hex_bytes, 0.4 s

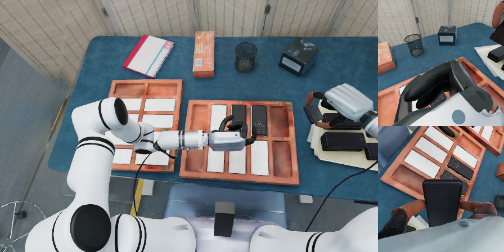R 297 687 357, -59 80 6, -33 -32 89, 55, tips -6 86 129, -14 136 147, -18 83 83, -33 84 73, -48 86 62. L 86 710 351, 47 42 78, 84 8 -54, 65, tips 12 82 131, 27 137 147, 33 80 94, 46 78 77, 62 74 66. Camera 889, -11 89 44, 99 12 0

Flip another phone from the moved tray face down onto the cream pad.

51D7908017C24DB9BAAE88008008008008008008008008008008008008008008006F877D9AE90C53E6C8451800800800800800800800800800800800800800800800
